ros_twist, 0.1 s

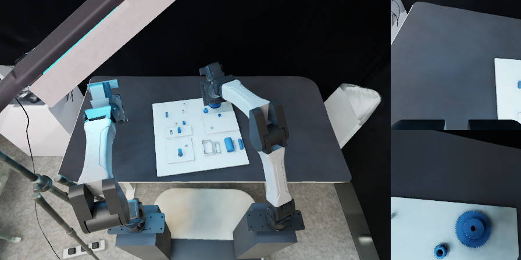R 497 -46 81, 58 12 -81, 22 -98 2, 48. L 329 317 197, 70 15 -70, 21 -98 0, 0. Camera -194 41 917, 55 -1 -84, -2 -100 0

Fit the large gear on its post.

right_twist: {linear: {x: 0.045, y: -0.061, z: -0.018}, angular: {x: -0.03, y: 0.00, z: 0.07}}
right_gripper: {position: 0.048}
left_twist: {linear: {x: 0.000, y: 0.000, z: 0.000}, angular: {x: 0.00, y: 0.00, z: 0.00}}
left_gripper: {position: 0.000}
